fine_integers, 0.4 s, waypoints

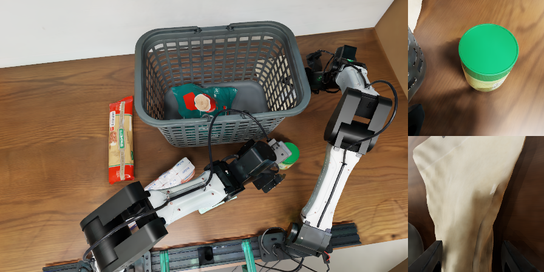R 530 -376 33, 49 56 -67, 1 -77 -64, 47. L 226 -217 100, 32 -68 -66, -90 -43 0, 103. Camera 21 -1 830, 39 -5 -92, -13 -99 0
53017,-37633,3349,-23762,2164,-6236,4688,22602,-21687,10023,21325,-13445,9655,10252

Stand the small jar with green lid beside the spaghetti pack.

52493,-39188,7932,-23827,2219,-6247,324,22598,-21672,10017,21325,-13440,9656,10222
